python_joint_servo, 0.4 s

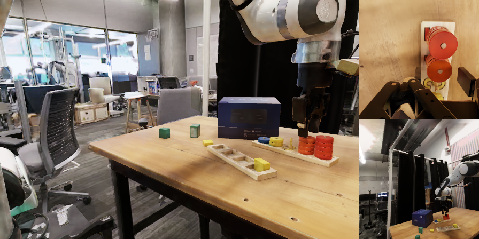R joints -7 27 -2 -99 2 126 -95, 660 -97 68, 1 0 -100, -100 8 -1, 50. Camera 59 -307 224, 63 75 -21, 76 -65 -3
arm.servo_j([-0.119, 0.470, -0.035, -1.724, 0.036, 2.198, -1.665])
arm.gripper.move(0.050)

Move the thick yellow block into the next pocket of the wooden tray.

arm.servo_j([-0.100, 0.163, -0.044, -2.120, 0.026, 2.276, -1.500])
